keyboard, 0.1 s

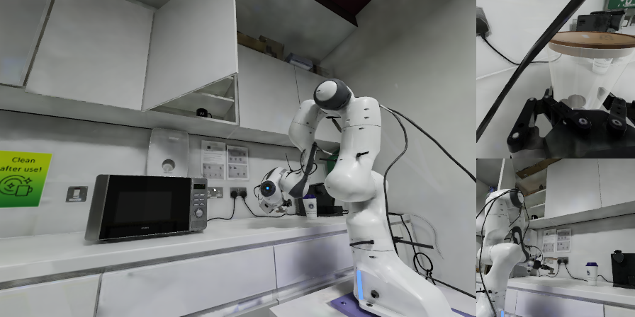R 253 33 1028, 36 26 90, 93 0 -37, 82. Camera 134, 1 -25 97, 100 3 0

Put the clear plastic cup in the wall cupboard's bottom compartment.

> a12 r20 s3 q2 x41
